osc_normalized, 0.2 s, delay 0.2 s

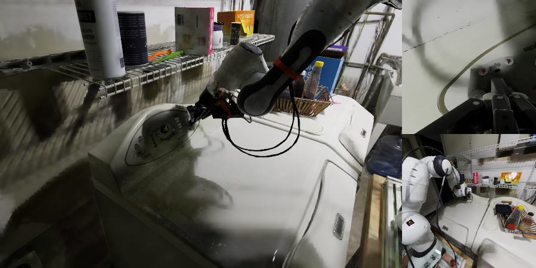R 728 73 83, 53 5 -85, 27 94 22, 0. Camera 276 683 478, 48 -72 -50, -81 -58 5

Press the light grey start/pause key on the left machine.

[-0.167, 0.002, 0.100, 0.000, 0.000, 0.000, 0.09]
